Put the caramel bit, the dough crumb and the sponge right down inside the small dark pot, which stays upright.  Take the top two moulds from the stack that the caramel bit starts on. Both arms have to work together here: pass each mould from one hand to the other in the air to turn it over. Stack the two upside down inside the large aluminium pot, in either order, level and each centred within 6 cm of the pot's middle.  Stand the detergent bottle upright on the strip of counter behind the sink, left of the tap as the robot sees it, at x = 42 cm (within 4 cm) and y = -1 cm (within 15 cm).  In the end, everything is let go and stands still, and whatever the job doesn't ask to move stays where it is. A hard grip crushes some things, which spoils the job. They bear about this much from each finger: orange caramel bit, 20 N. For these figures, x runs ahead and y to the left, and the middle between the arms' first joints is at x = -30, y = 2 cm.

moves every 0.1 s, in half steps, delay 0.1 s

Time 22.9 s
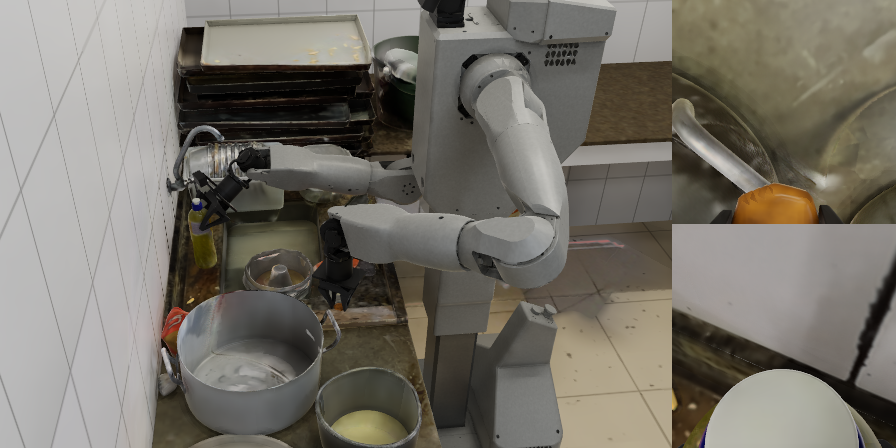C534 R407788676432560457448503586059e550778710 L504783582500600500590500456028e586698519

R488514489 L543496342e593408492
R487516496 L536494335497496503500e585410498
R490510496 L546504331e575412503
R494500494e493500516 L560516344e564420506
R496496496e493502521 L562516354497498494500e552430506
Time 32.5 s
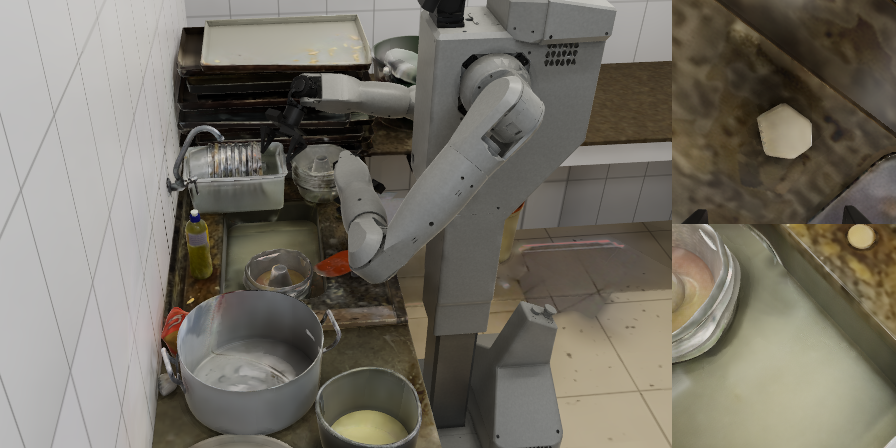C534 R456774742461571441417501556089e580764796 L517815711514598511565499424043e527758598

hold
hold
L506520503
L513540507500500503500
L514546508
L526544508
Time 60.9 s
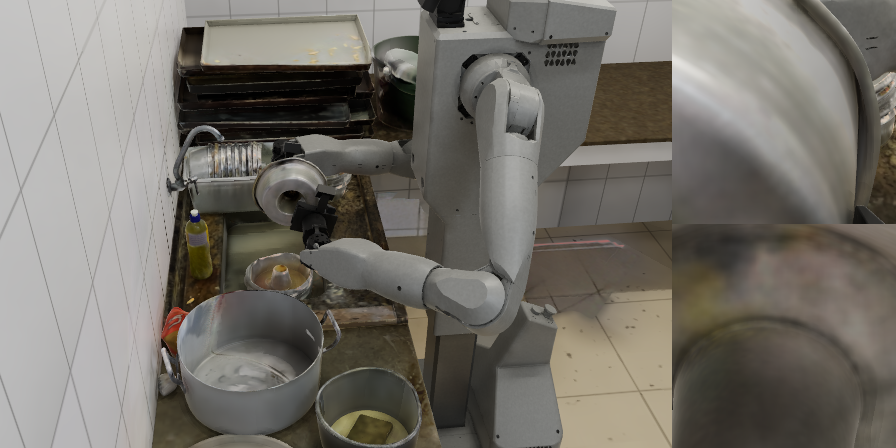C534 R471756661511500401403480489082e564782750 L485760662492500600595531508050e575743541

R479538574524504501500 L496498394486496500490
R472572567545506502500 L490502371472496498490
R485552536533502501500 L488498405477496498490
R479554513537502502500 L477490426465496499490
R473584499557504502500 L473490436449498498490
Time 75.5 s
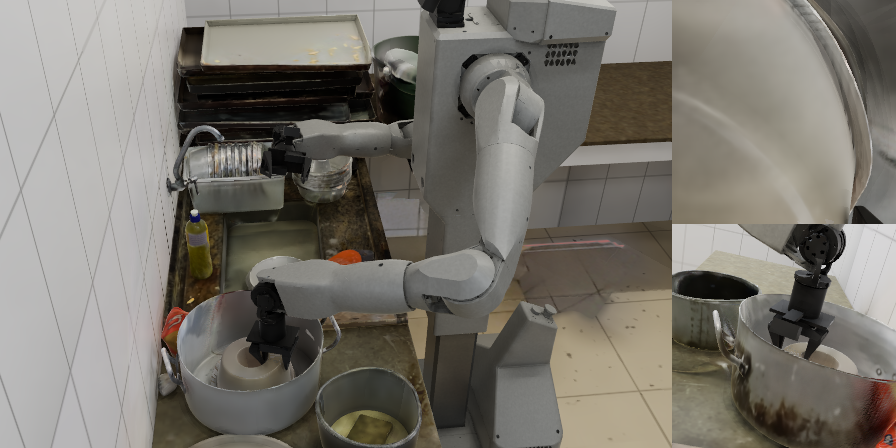C534 R469757683511499401403479490085e565777768 L466810566501600499597498475049e564726533

hold
hold
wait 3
L500498500500500500534
L500498500500500500534
L500468500500500500529
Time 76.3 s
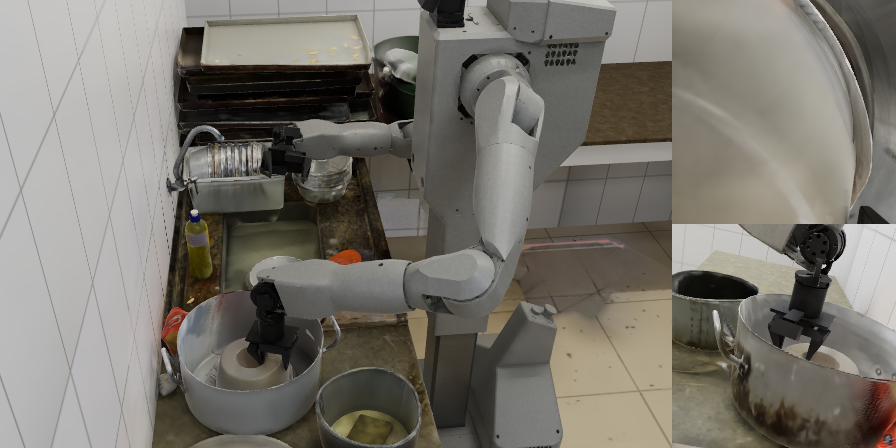C534 R469757683511499401403479490085e565777768 L466810566501600499597499475063e564726532

L503440500499500499509
L501396499
L497368489
L497376489
L498402490
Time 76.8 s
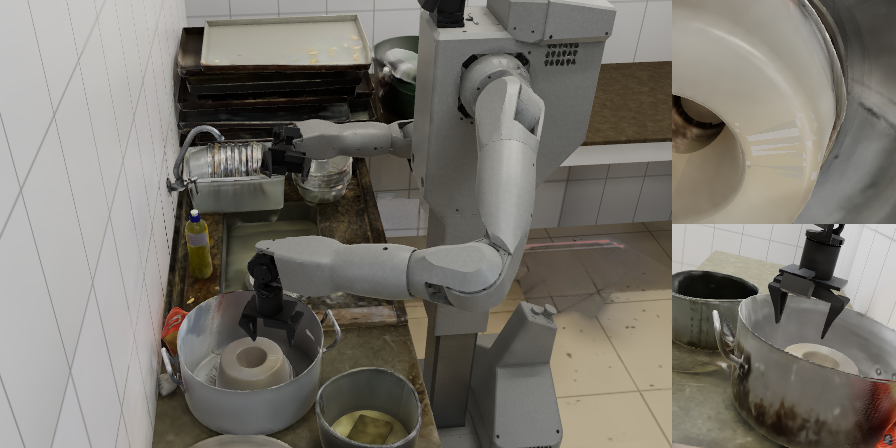C534 R469757683511499401403479490085e565777768 L465789567501600499597499474081e565720529

L504434496
L510456498
L507468498
L506470497
L504476498
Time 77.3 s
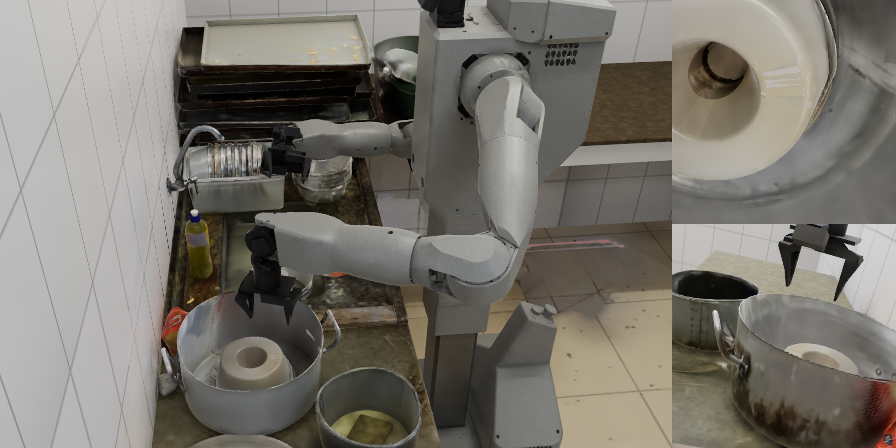C534 R469757683511499401403479490085e565777768 L465775567500600499597500474081e565714527

L504482496
L504492496
L506498497e503488494
L506500497e503488494
L503494494
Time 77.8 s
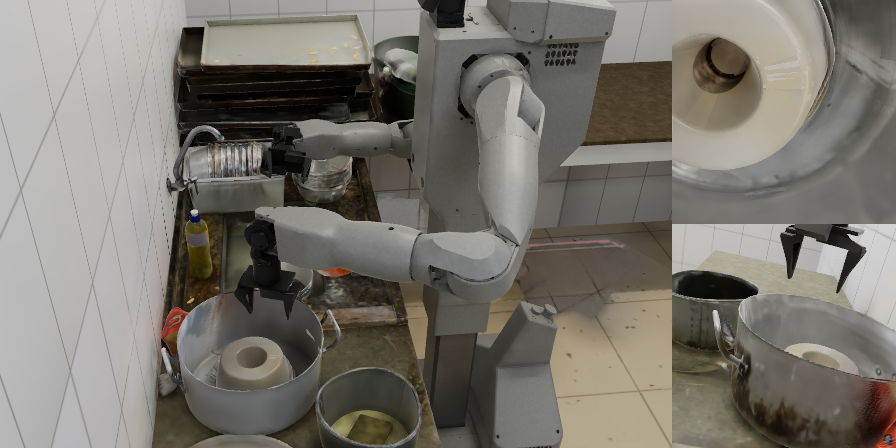C534 R469757683511499401403479490085e565777768 L465772567500600499597499474081e565713527

L503496497
L503498497
hold
hold
hold
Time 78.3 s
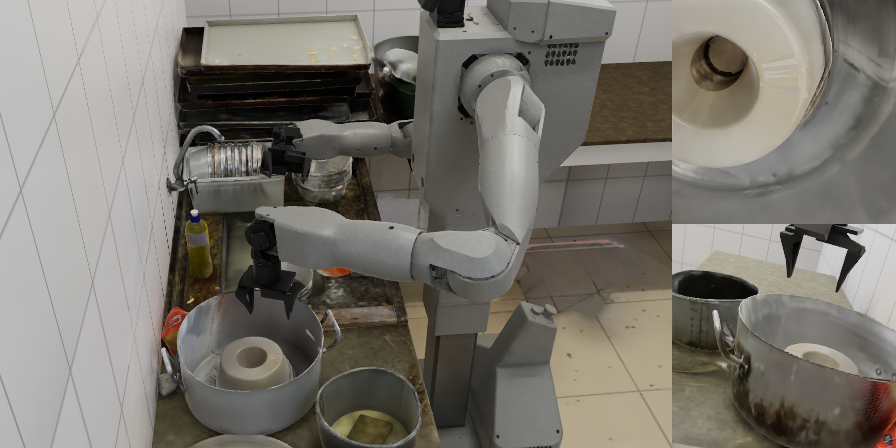C534 R469757683511499401403479490085e565777768 L465772567500600499597499474081e565712526

hold
hold
hold
hold
hold
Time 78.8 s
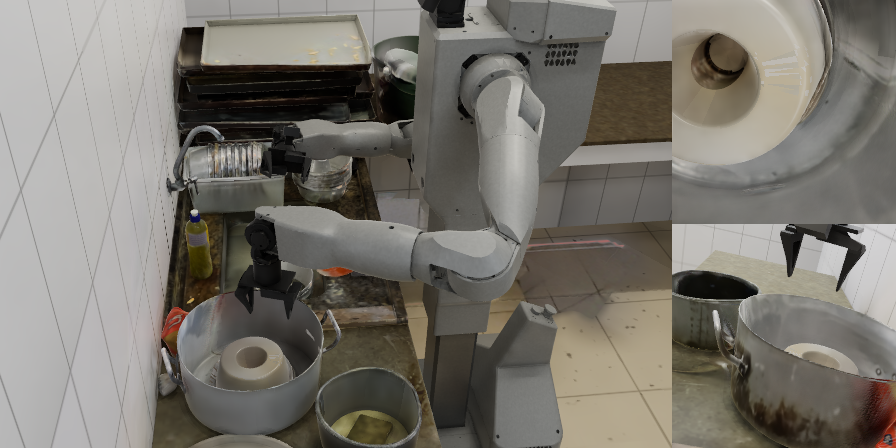C534 R469757683511499401403479490085e565777768 L465771566500600499597499475081e565712526

hold
hold
hold
hold
hold
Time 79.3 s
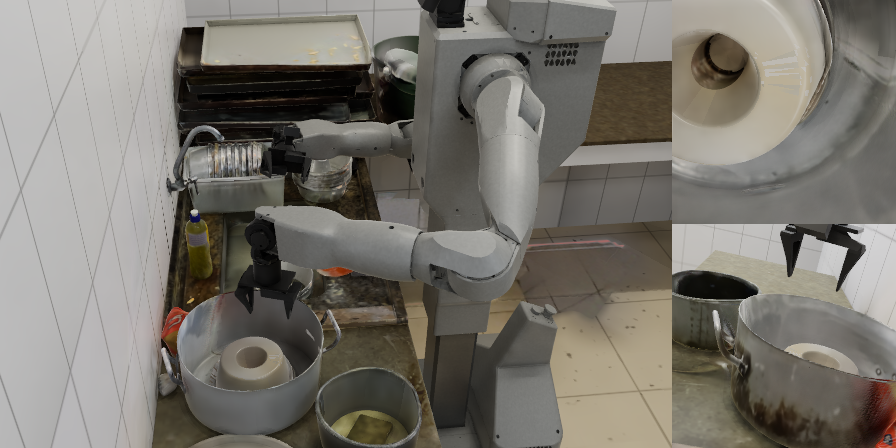C534 R469757683511499401403479490085e565777768 L465771566500600499597499475081e565712526

done
